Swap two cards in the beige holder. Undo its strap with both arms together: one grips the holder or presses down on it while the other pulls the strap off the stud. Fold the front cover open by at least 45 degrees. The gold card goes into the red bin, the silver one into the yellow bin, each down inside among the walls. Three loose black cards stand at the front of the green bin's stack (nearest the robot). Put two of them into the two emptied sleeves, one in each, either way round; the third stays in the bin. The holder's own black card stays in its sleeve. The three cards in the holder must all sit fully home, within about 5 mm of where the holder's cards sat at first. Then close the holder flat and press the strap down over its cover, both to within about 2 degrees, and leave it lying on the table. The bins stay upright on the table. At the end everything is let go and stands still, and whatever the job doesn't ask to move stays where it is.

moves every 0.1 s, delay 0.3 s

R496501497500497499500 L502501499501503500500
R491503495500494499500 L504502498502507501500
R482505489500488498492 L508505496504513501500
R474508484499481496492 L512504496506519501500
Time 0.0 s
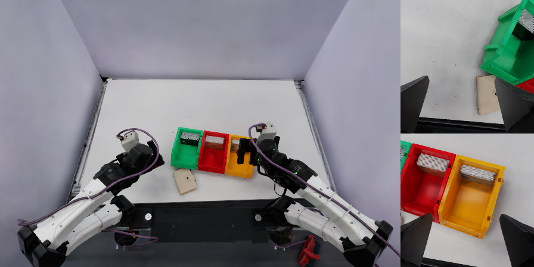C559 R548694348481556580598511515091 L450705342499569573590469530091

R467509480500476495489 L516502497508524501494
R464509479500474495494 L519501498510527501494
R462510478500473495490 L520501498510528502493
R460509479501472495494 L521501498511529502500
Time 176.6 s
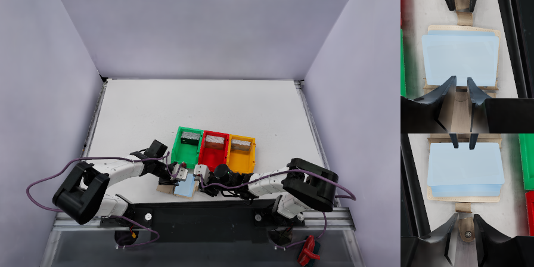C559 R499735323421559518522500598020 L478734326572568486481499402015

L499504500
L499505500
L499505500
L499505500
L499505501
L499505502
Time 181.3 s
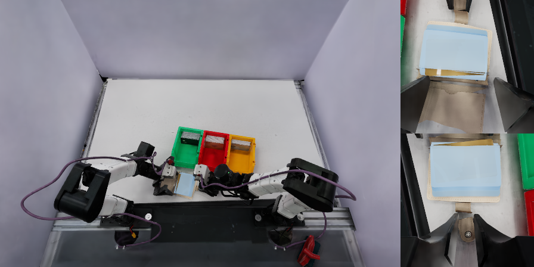C559 R500735323421559518522500597020 L475732324585550485486495401088

L506492503503501495500
L505493503502501496500
L504494503502501497500
L502496501
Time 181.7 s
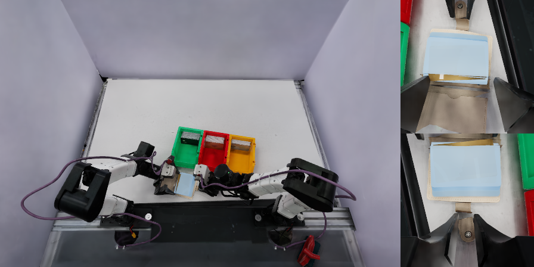C559 R500735323421559518522500597020 L476731325587547485485498401088

L501497501
L501498501
L500499502
L500499502
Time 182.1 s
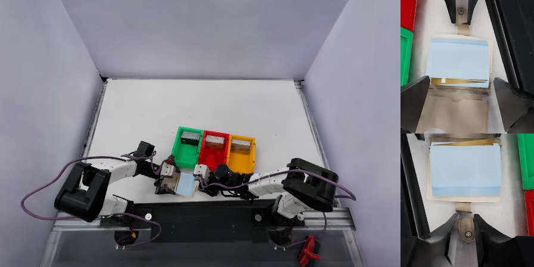C559 R500735323421559518522500597020 L477730325588545485484499401088

L500499502
hold
hold
hold
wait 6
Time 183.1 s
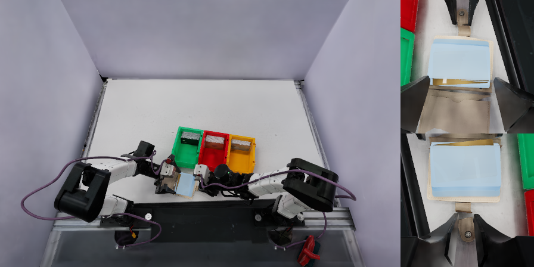C559 R500735323421559518522500597020 L477730326588544485484500401088

L500502499
L500504500
L500505500
L500507501
L500508501499500501500
L500509501
L500508501
L500507501
L500507501
L500506501
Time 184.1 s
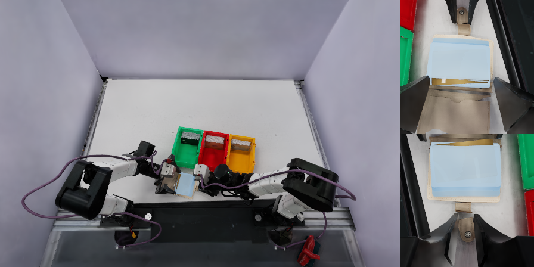C559 R500735323421559518522500597020 L477731326588545485484499401088

L499506500
L499506499
L499506499
L499505499
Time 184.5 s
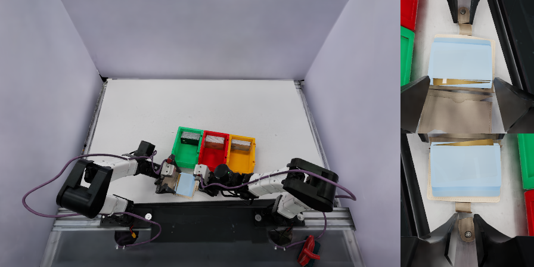C559 R500735323421559518522500597020 L478731326588545485483499401088

L499504499
L499504498
L499503497
L499503497
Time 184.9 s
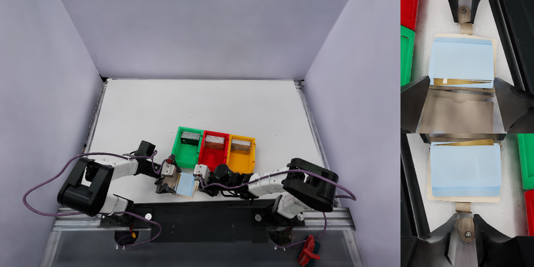C559 R500735323421559518522500597020 L478732327588544485483500401088

L499502498
hold
hold
L499502499
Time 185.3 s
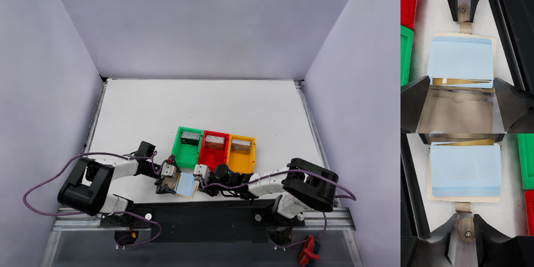C559 R500735323421559518522500597020 L478732326588544485483500401088

L499503499
L500504499
L500504500
L500504501
L500503501
L500503501
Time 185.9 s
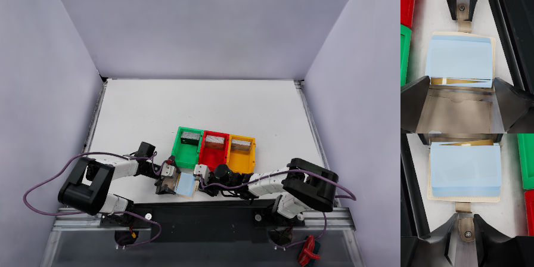C559 R500735323421559518522500597020 L477733326588545485483499401088

L500502500
hold
hold
hold
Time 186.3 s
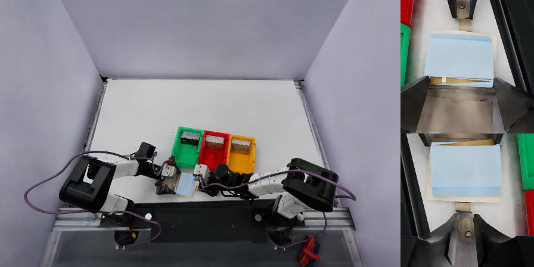C559 R500735323421559518522500597020 L477734326588545485483499401088

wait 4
L501501500
hold
hold
L501500501
L502499501
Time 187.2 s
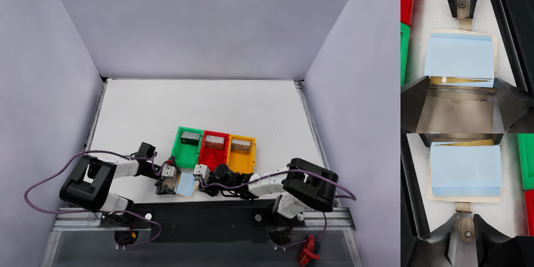C559 R500735323421559518522500597020 L477734326588545485484500401088

L502499501
L502499501
hold
hold
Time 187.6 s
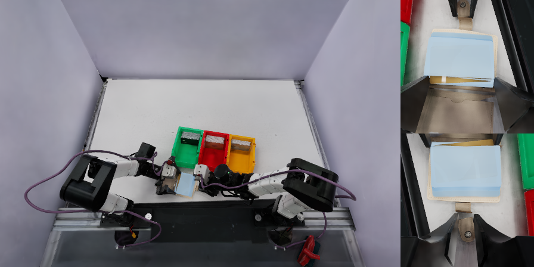C559 R500735323421559518522500597020 L478734326588545485484499401088

hold
hold
L500500500500501499495
L500500500500501499495
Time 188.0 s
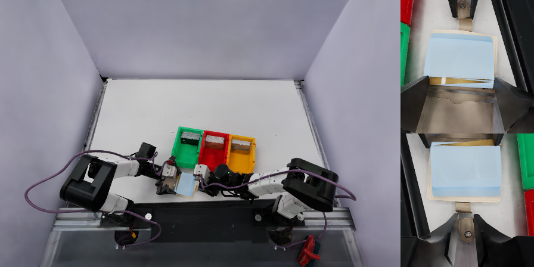C559 R500735323421559519522499597020 L478734326588545485484499401088

L500500500500501499492
L500499500500501499495
L500499500500501500495
L500499500500501500506
hold
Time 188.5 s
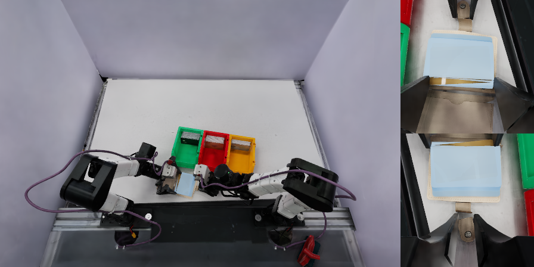C559 R500735323421559519523499597020 L478734326588545485484499401087

hold
hold
hold
hold
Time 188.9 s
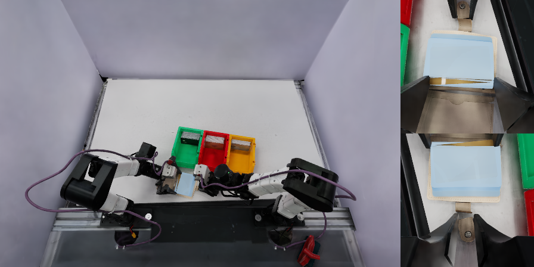C559 R500735323421559518523500597020 L478734326588545484483499401087

hold
L500499501501500500514
L500500501
hold
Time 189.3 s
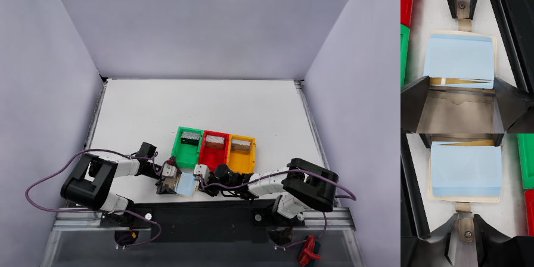C559 R500735323421559518522500597020 L478734326588545484483499402087

hold
hold
hold
hold
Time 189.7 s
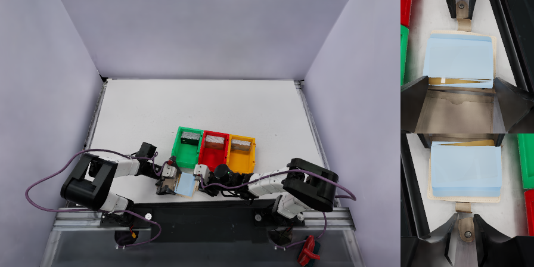C559 R500735323421559518522500597020 L478734326588545484482500402091

L499499500
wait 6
L499501500499499500495
L499501500499499500495
L499501500499499500492
L499501500499499500492
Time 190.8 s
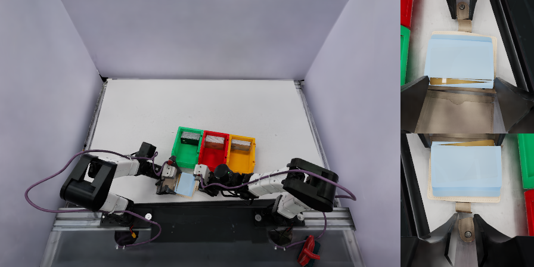C559 R500735323421559518522500597020 L478734326588545484482500402090

L499501500499499500495
L499501500499500500495
L499501499499500500506
hold
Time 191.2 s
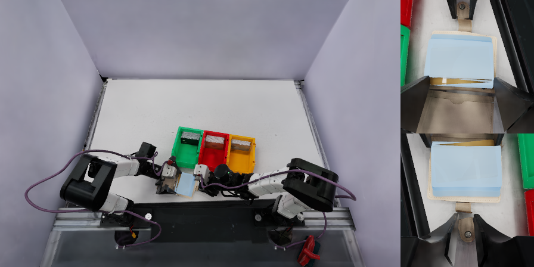C559 R500735323421559518523500597020 L478734326588545484483500402087

hold
hold
hold
hold
L500500499500500500514
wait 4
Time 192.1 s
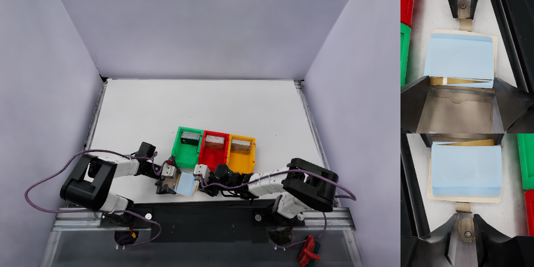C559 R500735323421559518523500597020 L478734326588545485483499401089

hold
hold
hold
hold
L500500500
L499500500
L499500501
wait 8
L500500501500500500495
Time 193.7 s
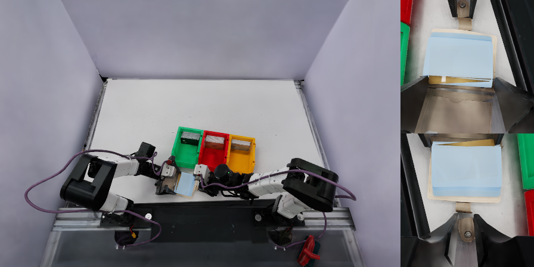C559 R500735323421559518522500597020 L477734326588545485483499401091

L500500501500500500495
L500500501500500500492
L501500500500500500492
L501499501500500500495
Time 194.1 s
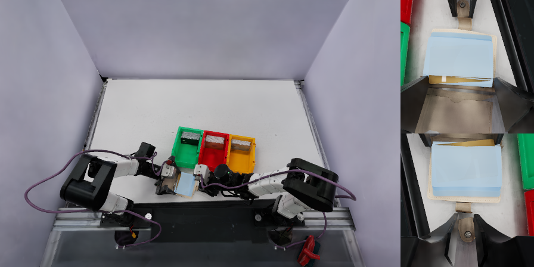C559 R500735323421559518522500598020 L477734326588545485483500401089

L501500500500500500495
L500500500499500500506
hold
hold
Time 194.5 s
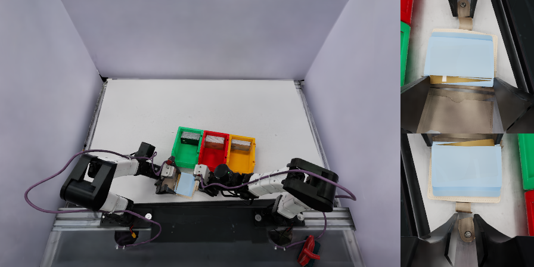C559 R500735323421559518522500598020 L477734326588545485483500401086

hold
hold
hold
L501499501500500500514
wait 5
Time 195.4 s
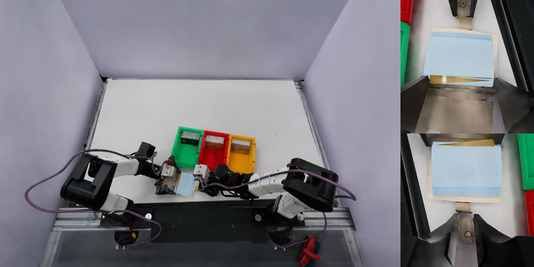C559 R500735323421559518522500598020 L477734326588545485483499401090

hold
hold
hold
hold
L500499500
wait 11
L500499500
hold
hold
hold
L500500500500500500495
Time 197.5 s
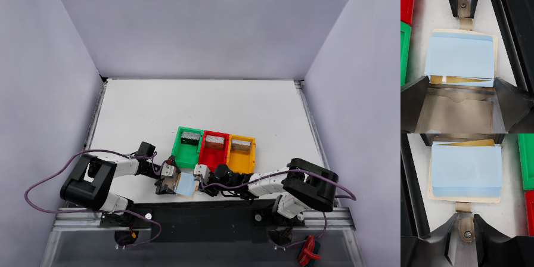C559 R500735323421559518522500598020 L477734326588545485483499401091

L500500500500500500495
L500500500500500500492
L500500500500500500492
L500500500500500500493
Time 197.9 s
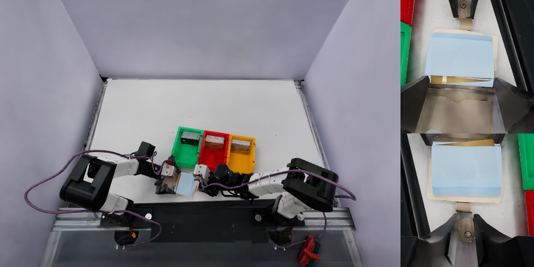C559 R500735323421559518522500598020 L477734326588545485483499401086

L500500500500500500494
L500500500500500500495
L500500500500500500495
L500500500500500500506
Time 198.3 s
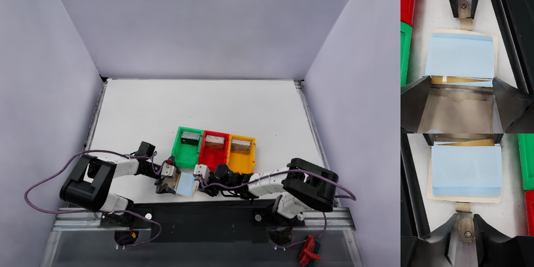C559 R500735323421559518522500598020 L477734326588545485483499401084

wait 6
L499500500
L498500500
L498500500
L497500501
L497501501
L497501501
L496501501
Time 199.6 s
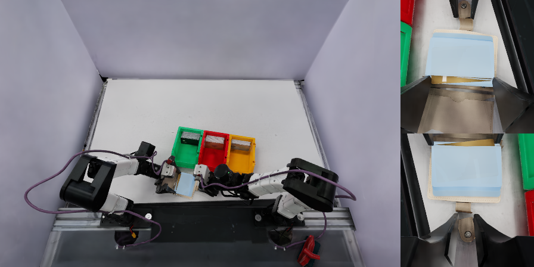C559 R500735323421559518522500598020 L477734326588545485483499401084

L496501502
L496502502
L496502501
L497503501
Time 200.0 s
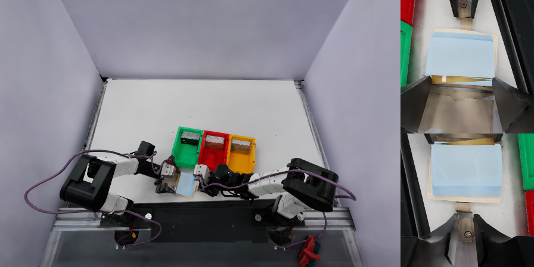C559 R500735323421559518522500598020 L477733327588545485483499401084

L497503501
L498503501
L498503501
L499502501
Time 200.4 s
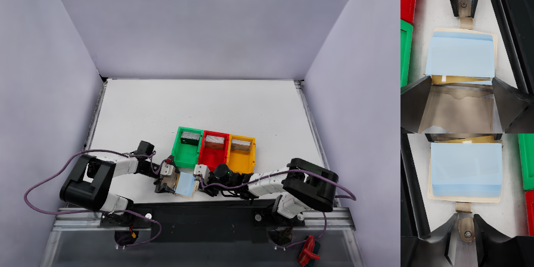C559 R500735323421559518522500598020 L476733327588545485483499401083

L499502500
L500501499500500500514
hold
L500501499499500500496
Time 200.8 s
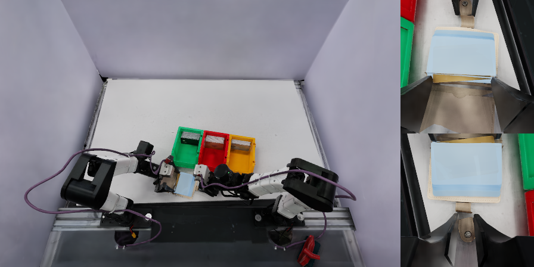C559 R500735323421559518522500598020 L476734327588545485483500401081

L499501498499500500492
L499501498499500500492
hold
hold
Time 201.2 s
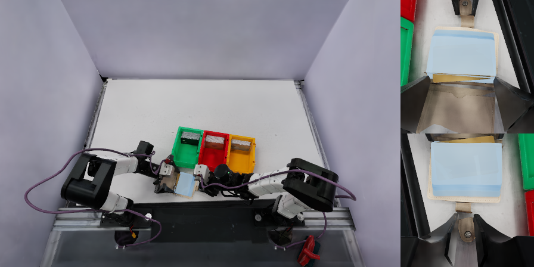C559 R500735323421559518522500598020 L476734327588545485483500401084

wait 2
L500500499500500500509
L500500499500500500509
L500500499500500500507
hold
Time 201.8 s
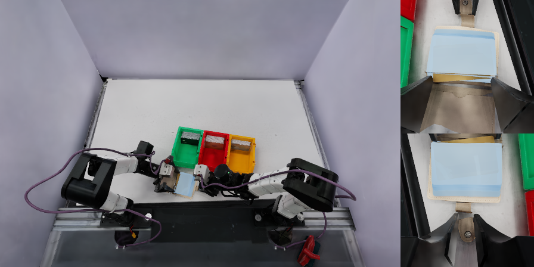C559 R500735323421559518522500598020 L476734327588545485483500401081

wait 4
L500500499500501500500
L500500498
L500499498500502500500
L500499498
L500499498500503500500
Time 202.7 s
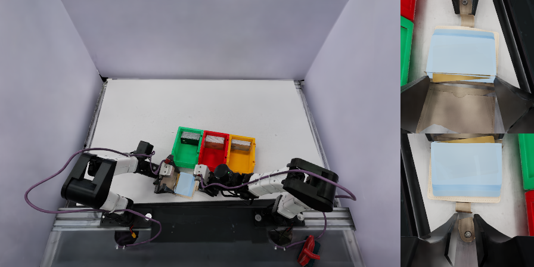C559 R500735323421559518522500598020 L476734327588545485483500401089

L500498499500503500500
hold
L501498501
L501499501
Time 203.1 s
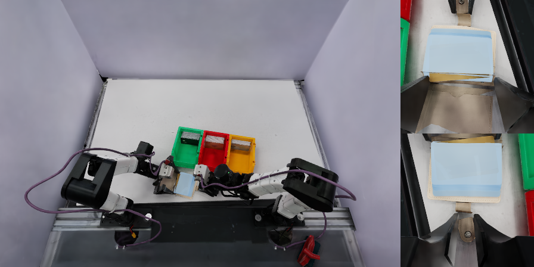C559 R500735323421559518522500598020 L475734326588545484481501402089

L501499502
L501499502
L501498501
L501498501
